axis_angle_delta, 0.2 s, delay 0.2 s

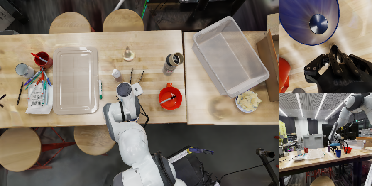R 516 -99 26, -3 1 -100, 75 67 -2, 22. Camera 349 -83 1401, 12 -7 -99, -50 -86 0

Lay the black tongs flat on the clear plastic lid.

position: 0.1 -0.2 -0.5; rotation: 0.56 -0.82 -0.03 0.7; gripper: 0.0
